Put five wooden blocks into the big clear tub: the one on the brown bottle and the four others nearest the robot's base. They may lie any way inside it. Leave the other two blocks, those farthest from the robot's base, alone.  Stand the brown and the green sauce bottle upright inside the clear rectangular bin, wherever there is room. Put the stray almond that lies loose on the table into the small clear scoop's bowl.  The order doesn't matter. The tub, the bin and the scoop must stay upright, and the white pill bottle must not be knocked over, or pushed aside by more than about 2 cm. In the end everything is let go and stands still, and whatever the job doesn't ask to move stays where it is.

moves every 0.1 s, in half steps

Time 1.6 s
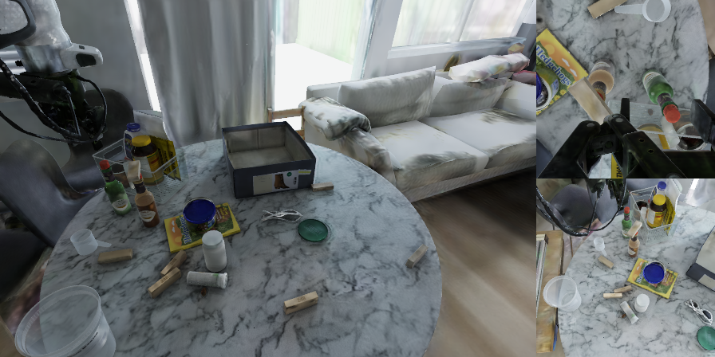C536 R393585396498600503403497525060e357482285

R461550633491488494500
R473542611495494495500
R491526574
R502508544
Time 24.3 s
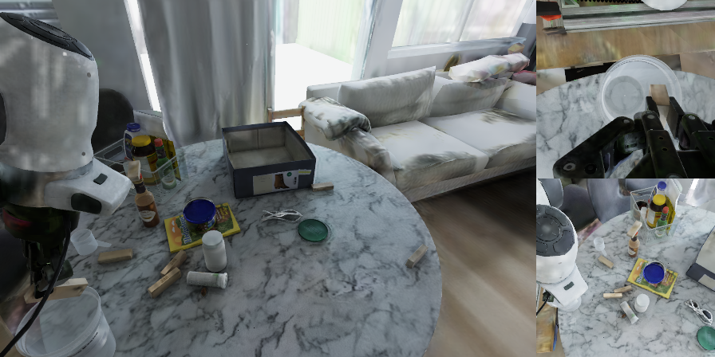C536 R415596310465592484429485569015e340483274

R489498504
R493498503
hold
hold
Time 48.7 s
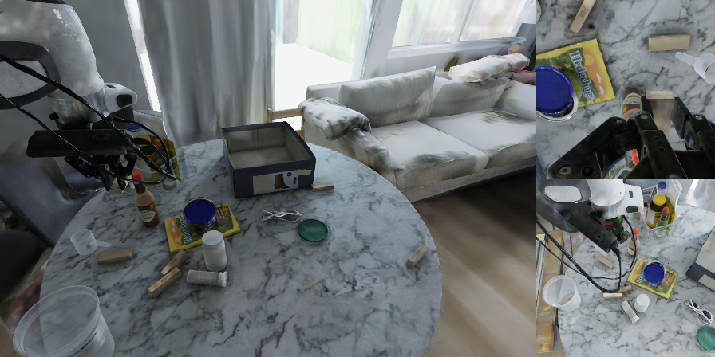C536 R415597369495600507401496491025e355481277

R492480313459574493490
R495484316458574495490
R497488317457574498490
R497490317456576502490
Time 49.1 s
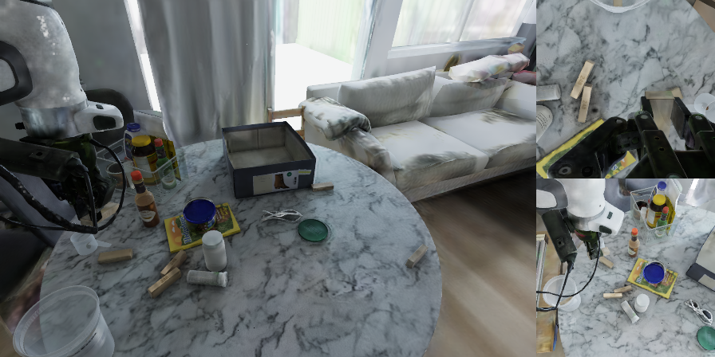C536 R413598345491599490404494527025e346483270

R498492319458576505490
R498494321462568506490
R498498321466560505490
R498500346473544502490
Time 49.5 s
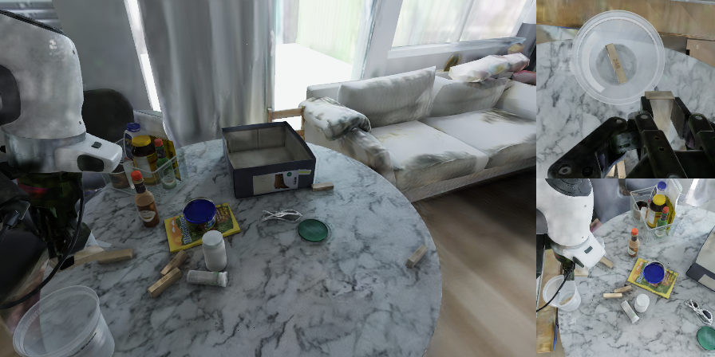C536 R413600322479595478417495556025e342484269

R497502368480530497490
R496496411487518495490
R495488439489510493490
R499482461489506493490
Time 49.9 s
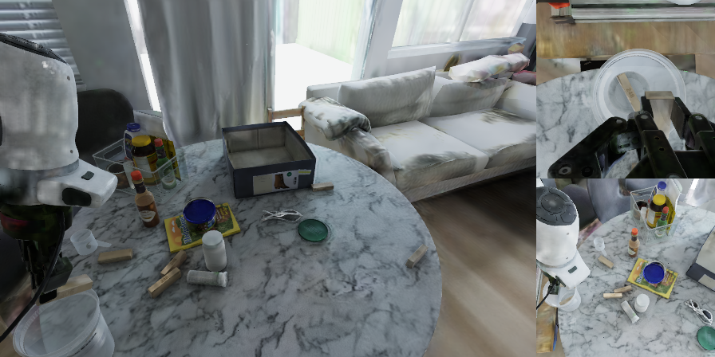C536 R412602312475594477422495563025e339484267

R501480467490506491490
R503480470489506493490
R503480470489506493490
R502482474493504494490
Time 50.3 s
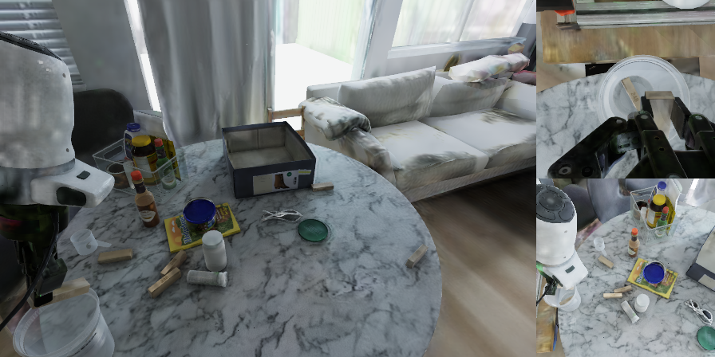C536 R412601310477594475423498564025e338485267

R502488482495502495490
R500494490
hold
hold
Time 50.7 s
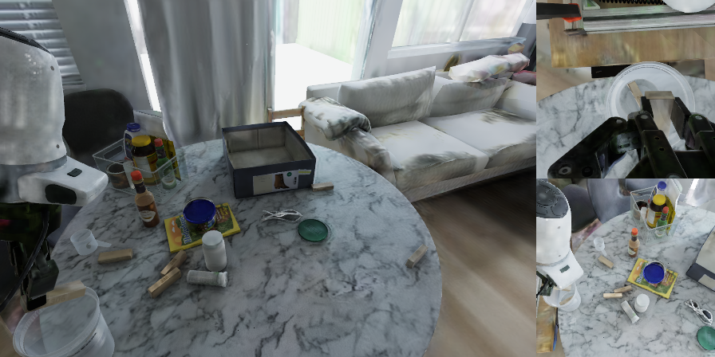C536 R412599308478594474424500565025e335486265

hold
hold
hold
hold
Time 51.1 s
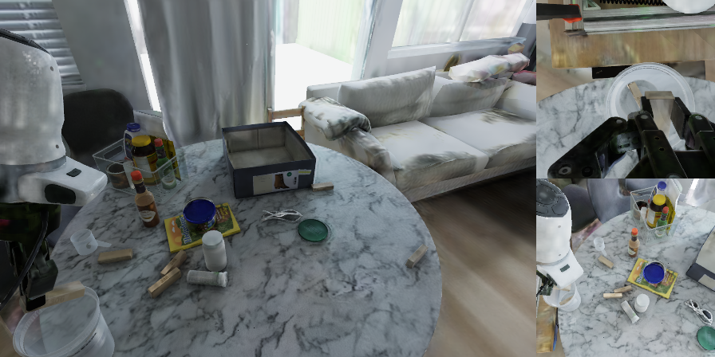C536 R412600308479594473424501564025e335486265

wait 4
R503524503
R505548503
R502582500502500500490
R497610493
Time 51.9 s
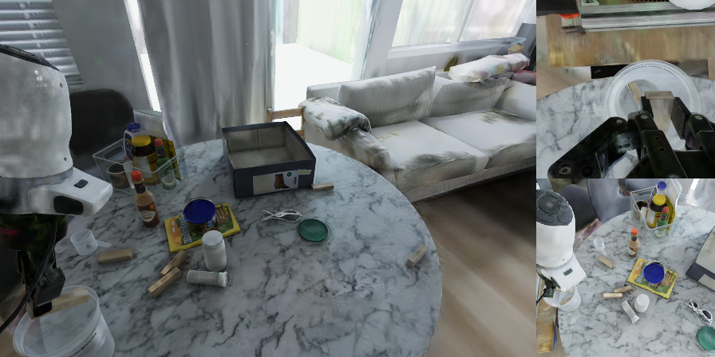C536 R412606308478594474423500564025e339485268

R492614488
R493606486
R494582488
R495562493
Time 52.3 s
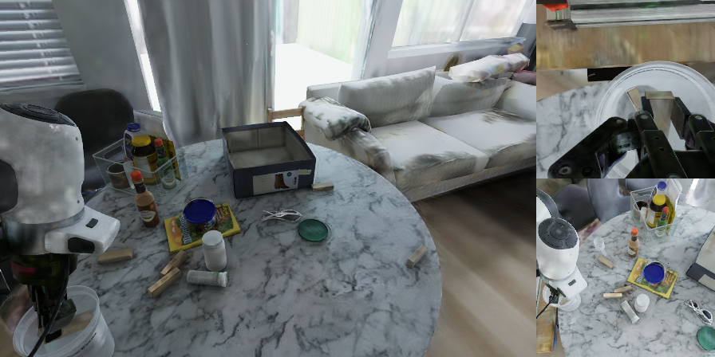C536 R410621306477594473423500564025e347482274

R497542493
R499532494
R501520496
R503512497
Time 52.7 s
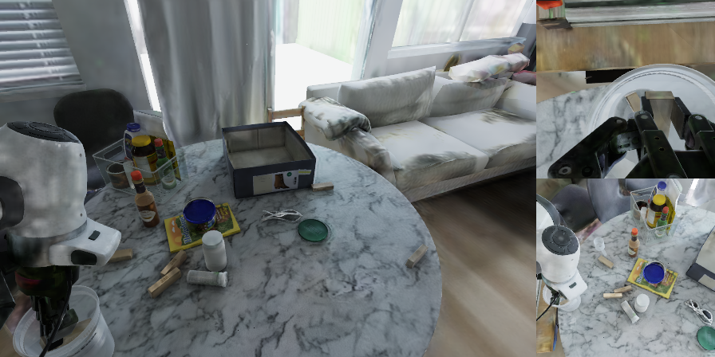C536 R409625305477593473423499564025e350482276

R504506499
R506504499
R506504499503502497514
R506504499503502497509
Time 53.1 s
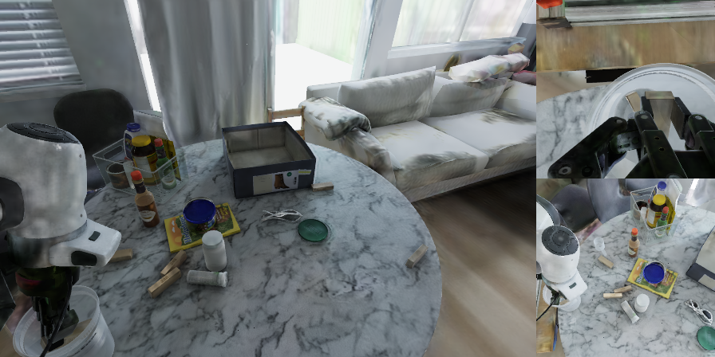C536 R409625305477594473423500564028e350482276

R502504498502502498509
hold
hold
hold
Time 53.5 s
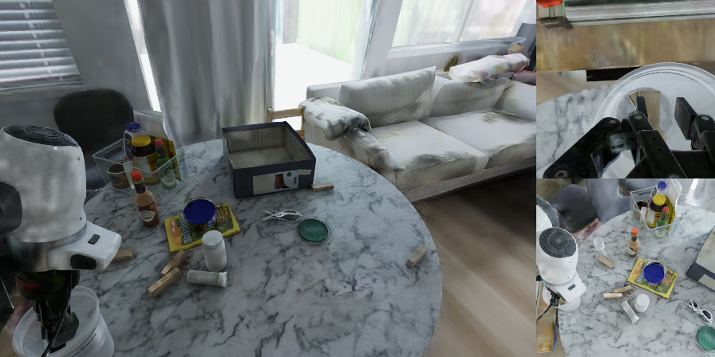C536 R410626305477594474424500565033e350482276

hold
hold
hold
hold
hold
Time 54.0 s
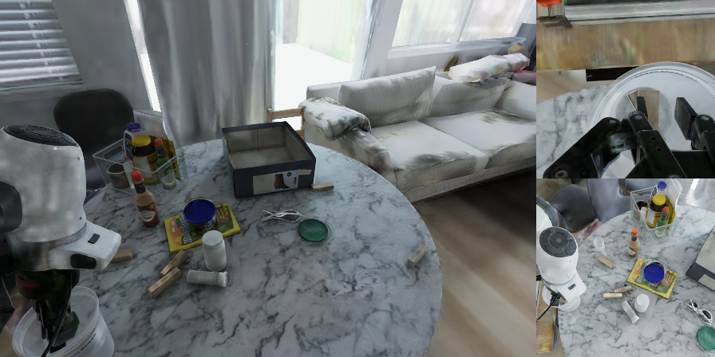C536 R410626305477594474424500565033e350482275

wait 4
R503474503
R507452506
R510408510
R513372515
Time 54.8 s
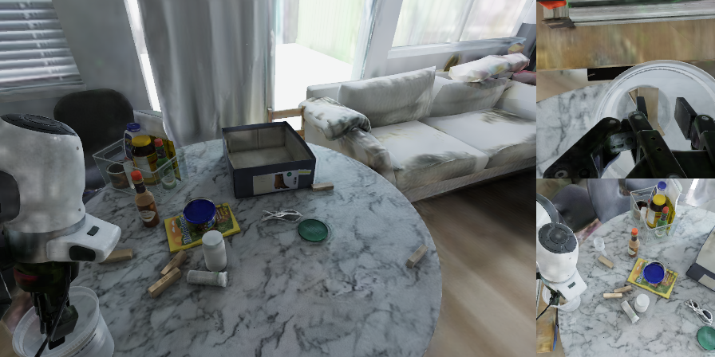C536 R411620306478594473424500565033e347482273

R512370527
R510384537
R504432571499510504500
R499474602496520509500
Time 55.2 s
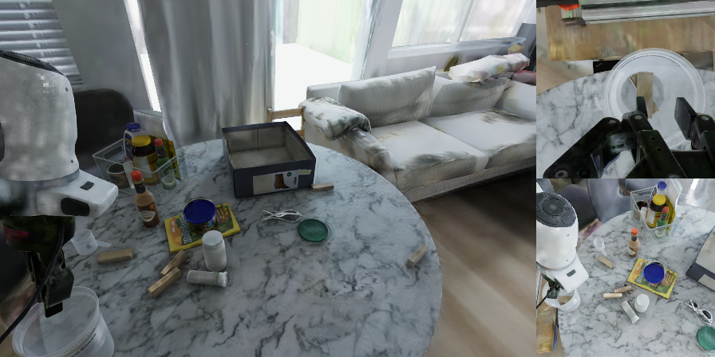C536 R414606311480595475425502566033e342484269

R498516635490534518521
R501544658486544526521
R508564670483552531518
R513578677482556533509
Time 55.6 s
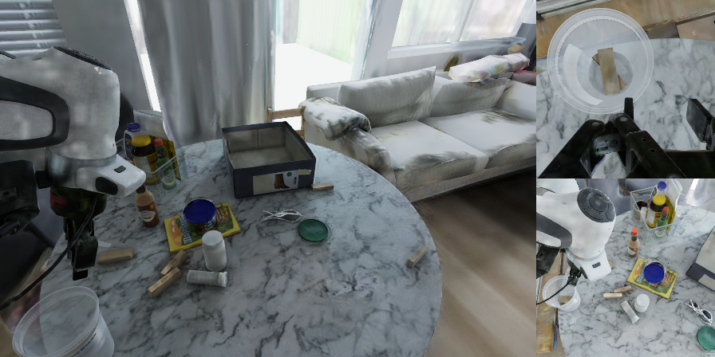C536 R414609331470592477441501581054e357482281

R514590680484558533500
R514596680486558534500
R510598673491554531500
R507600666493548529500
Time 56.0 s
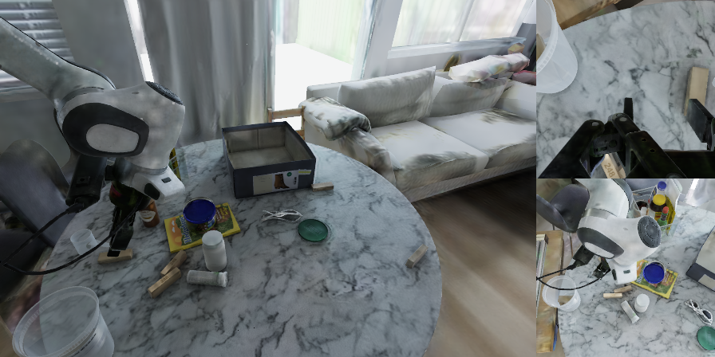C536 R416622353453586482466501594054e378487301

R500592633497534522500
R494584607498522516500
R492556572501514513500
R490530551502508509500
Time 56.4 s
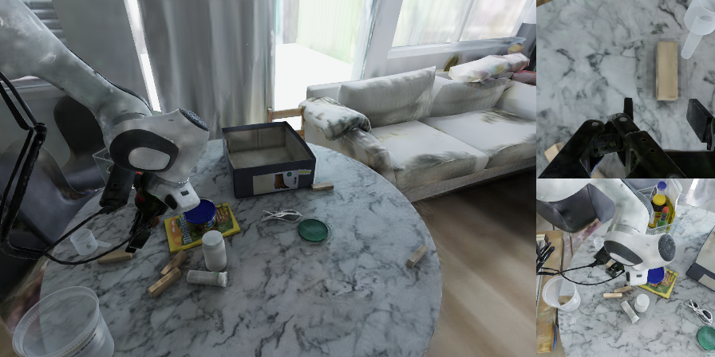C536 R416633364447583485476502597054e389495312

R491508537505506507500
R493498531505506505500
R491496529505504505500
R488498526505504507500
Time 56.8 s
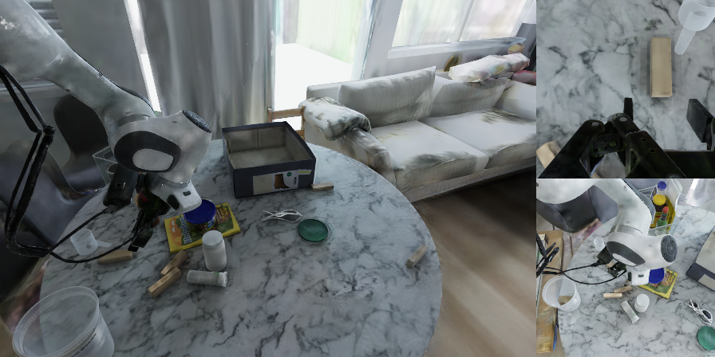C536 R416634367446583486477501597054e391496314

R489500520503504507500
R493502513
R497502503
hold
